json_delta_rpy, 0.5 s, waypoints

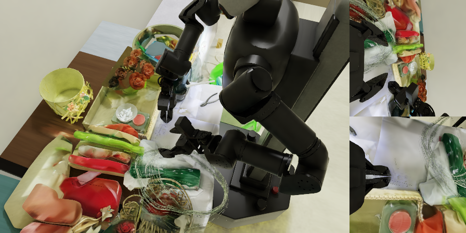R 321 56 24, -5 26 -97, 98 21 1, 1. L 263 233 173, 80 -11 -59, -15 -99 -1, 92. Camera 14 756 1264, 19 -50 -84, -94 -35 0

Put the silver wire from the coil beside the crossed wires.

{"right": {"position": {"x": 4.4, "y": 0.3, "z": -8.6}, "rotation": {"roll": -0.1, "pitch": -0.1, "yaw": -0.1}, "grip": 0.00}}
